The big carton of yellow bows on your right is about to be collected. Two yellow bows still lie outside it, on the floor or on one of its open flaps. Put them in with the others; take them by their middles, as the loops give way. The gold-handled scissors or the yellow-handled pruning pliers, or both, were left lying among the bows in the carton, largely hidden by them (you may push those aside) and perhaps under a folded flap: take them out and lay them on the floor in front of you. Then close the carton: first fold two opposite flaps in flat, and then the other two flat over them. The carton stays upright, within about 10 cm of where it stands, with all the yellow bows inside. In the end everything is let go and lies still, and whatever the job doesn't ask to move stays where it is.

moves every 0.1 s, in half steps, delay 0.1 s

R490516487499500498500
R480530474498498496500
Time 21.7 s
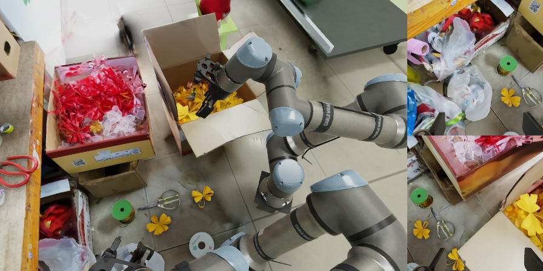C560 R500671379456589514533501595087 L454669251455587518537500593087

R459562446499496492500
R442590420497496488500
R427616399496494486500
R416632384497494484500
R411644373497494482500
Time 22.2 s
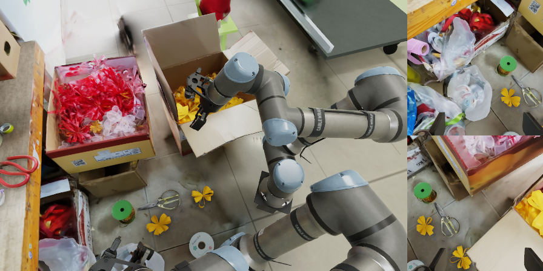C560 R494681371460591512531501595087 L454669251455587518537500593087

R408648370497492482500
R410654369496492480500
R410658369496492480500
R412664374496492480500
R415670377496492480500
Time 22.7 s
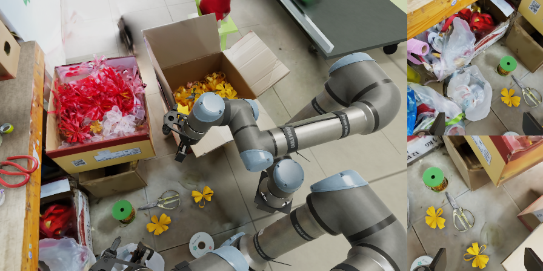C560 R480703352468594509527499596087 L454669251455587518537500593087

R418676383496492480500
R422680388496492480500
R425686395496494480500
R429690400496494480500
R434696406496494480500
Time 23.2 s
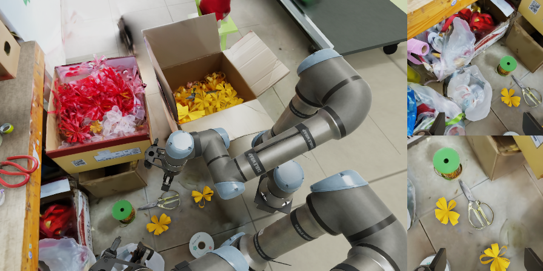C560 R467729334478597506522499597087 L454669251455587518537500593087

R436700412494492481500
R441702418494492481500
R443704422495492483500
R444704424497492482500
R444706424497492482500
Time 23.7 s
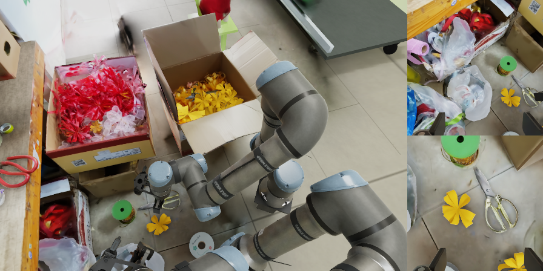C560 R457759321488599503519499598087 L454669251455587518537500593087

R445704428497492482500
R446702429497492482500
R456692443496492484500
R464682452497494488500
R478654468497496493500
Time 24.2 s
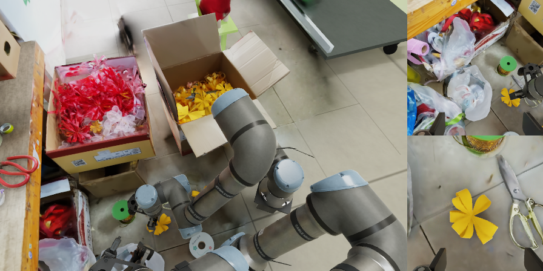C560 R449789311497600501515499599087 L454669251455587518537500593087

R487628479
R493588488
R495556493
R498530496
R498516496
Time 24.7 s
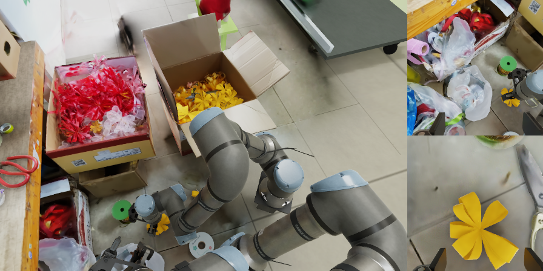C560 R447807308500600500514500599087 L454669251455587518537500593087

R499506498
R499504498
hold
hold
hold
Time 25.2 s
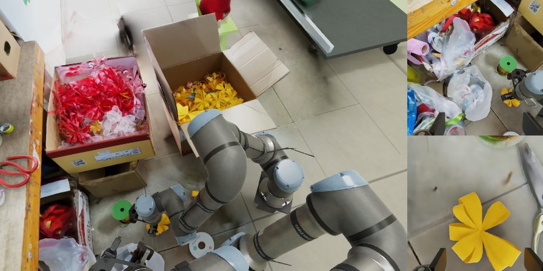C560 R447808308500600500513500599087 L454669251455587518537500593087

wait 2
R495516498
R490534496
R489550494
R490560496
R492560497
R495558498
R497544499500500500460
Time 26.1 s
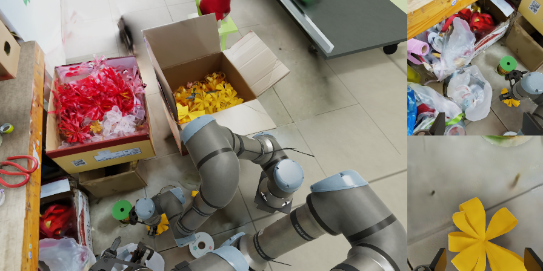C560 R446815307500600500513500599087 L454669251455587518537500593087

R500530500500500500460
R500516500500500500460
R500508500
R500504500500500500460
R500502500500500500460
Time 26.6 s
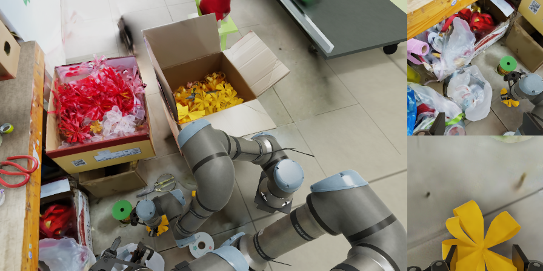C560 R445819307500600500513500599059 L454669251455587518537500593087

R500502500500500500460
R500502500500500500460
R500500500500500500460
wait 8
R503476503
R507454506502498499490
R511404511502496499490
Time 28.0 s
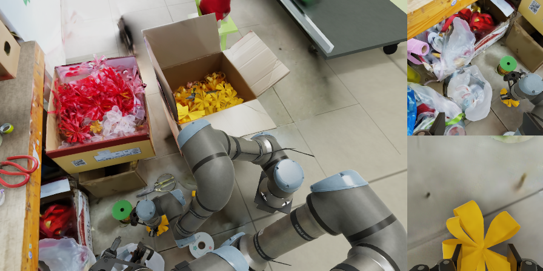C560 R445819307500600500513500599054 L454669251455587518537500593087

R516362517502494499490
R524326525504492500490
R529300531504492500490
R537288541504492500490
R544282547504492500490
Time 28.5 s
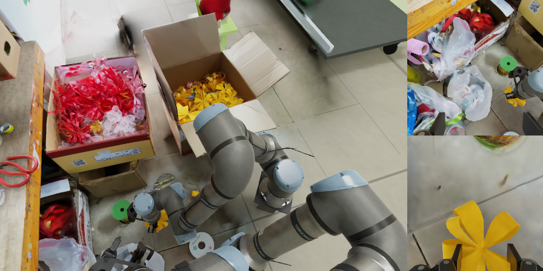C560 R448799309500600501510499599054 L454669251455587518537500593087

R554282555504490500490
R559284562504490500490
R566286568504490500490
R567288571503490501490
R573292580503490501490
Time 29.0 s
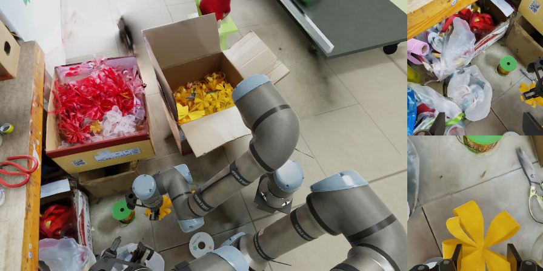C560 R455766317500600503505497600054 L454669251455587518537500593087

R575296585503490501490
R582306600504490500490
R587316613504490500490
R596336633504490500490
R600354649504490500490
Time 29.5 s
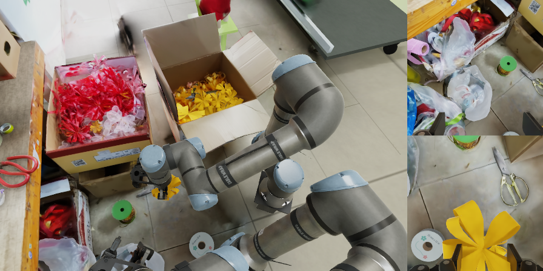C560 R466736330499600505499495600054 L454669251455587518537500593087

R607384665504490500490
R611408679505490502490
R613436689505490502490
R616458696504490500490
R616474701504490500490
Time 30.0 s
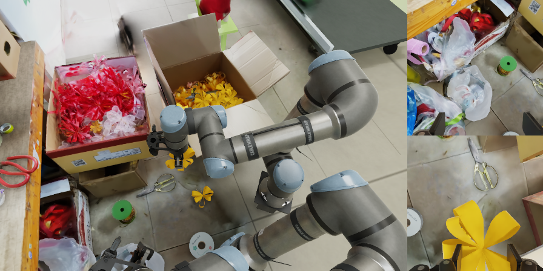C560 R481719355498600507494493600054 L454669251455587518537500593087

R616484703504490500490
R616490703504492500490
R615492703504492500490
R611496705504492500490
R606500709504490500490
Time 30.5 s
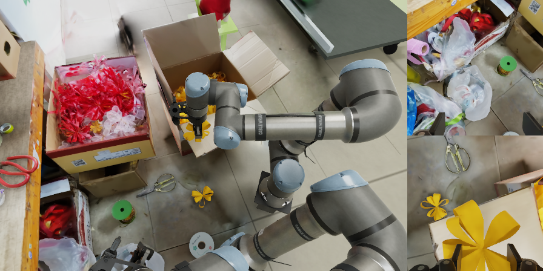C560 R497716385497600509489491599054 L454669251455587518537500593087

R597506713504490500490
R588510717504490500490
R576516720503490501490
R566520722503490501490
R554528725503490501490
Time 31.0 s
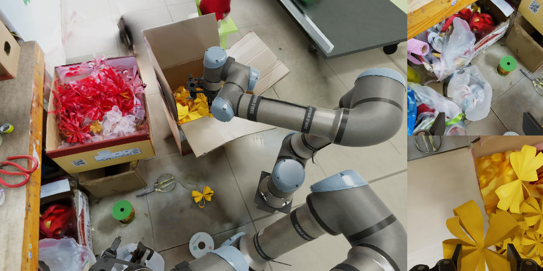C560 R511717417497599511484489598054 L454669251455587518537500593087

R544532727504490500490
R533540727504492500490
R523544727504492500490
R516548728504492500490
R512552727503490501490
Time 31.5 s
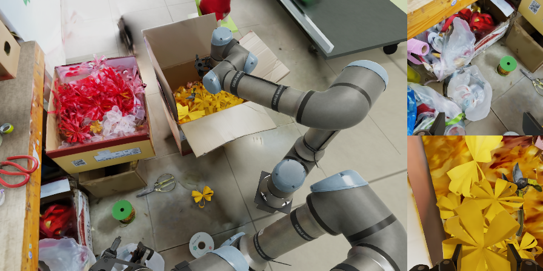C560 R516722451496599512479487597054 L454669251455587518537500593087

R509554726503490501490
R509556726503490501490
R506572708503492501490
R503590692503492501490
R501616650
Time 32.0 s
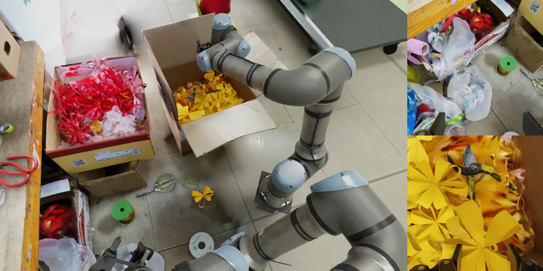C560 R517730485495599513474486596054 L454669251455587518537500593087

R498634614
R496646578
R495652554
R496642536
R496630526
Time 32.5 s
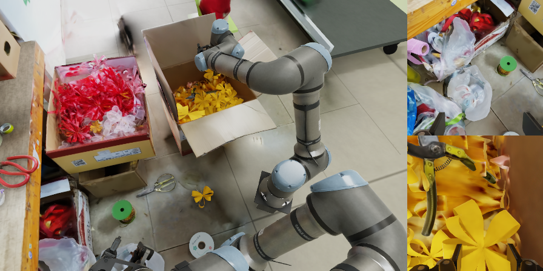C560 R516750502494599514472485595054 L454669251455587518537500593087

R498610516
R498592512
R499564509500500500516
R502542504500500500516
R503524501500500500516
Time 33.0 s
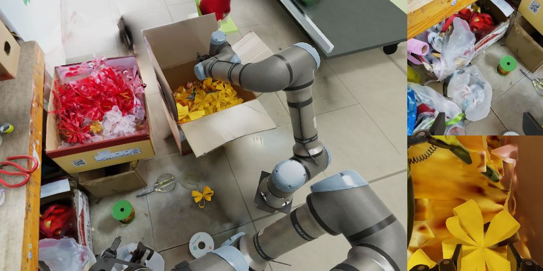C560 R515766505494599514472485595054 L454669251455587518537500593087

R503512501500500500516
R502508499500500500516
R502504499
hold
hold
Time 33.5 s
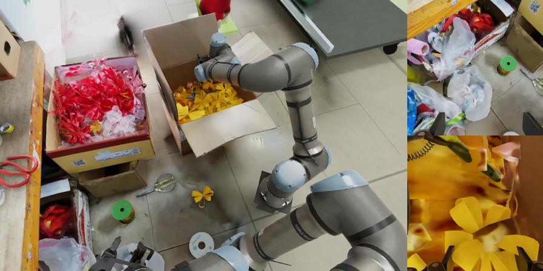C560 R515768505494599514472484595070 L454669251455587518537500593087

hold
hold
hold
hold
hold
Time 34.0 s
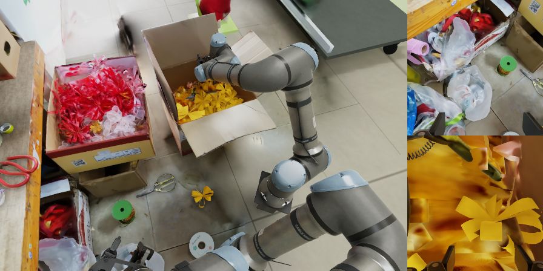C560 R516768505494599514472485595070 L454669251455587518537500593087

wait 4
R501478497494500496500
R504458494486498493500
R491424473470496487491
R480398454455492480491
R448406418442490477479
R416422390434488474479
